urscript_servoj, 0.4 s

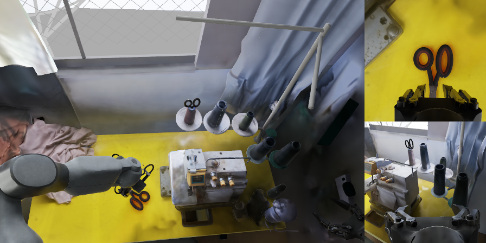R joints 56 -43 -66 96 37 -26 -80, 295 -560 359, 71 42 -57, 51 -86 0, 89. L joints 146 75 -69 -87 -27 17 39, 443 93 33, 1 0 -100, -77 64 -1, 37. Camera 152 -2 1191, 48 -11 -87, -5 -99 10
servoj([0.9782, -0.7472, -1.1584, 1.6710, 0.6461, -0.4506, -1.3918]) # right
rq_move(0) # right
servoj([2.5418, 1.3069, -1.2127, -1.5131, -0.4656, 0.3034, 0.6839]) # left
rq_move(150) # left

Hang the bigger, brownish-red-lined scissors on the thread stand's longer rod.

servoj([2.5839, 1.3073, -1.2427, -1.4809, -0.4209, 0.3011, 0.7133]) # left
rq_move(153) # left
